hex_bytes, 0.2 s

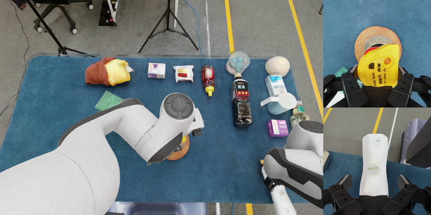R 467 789 -25, 12 85 -51, -98 1 -21, 85. L 43 722 157, 0 100 0, 26 0 -97, 64. Camera 857, 1 93 36, 100 -1 0

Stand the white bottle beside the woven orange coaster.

8018018B0800800800001801802812800800800B79
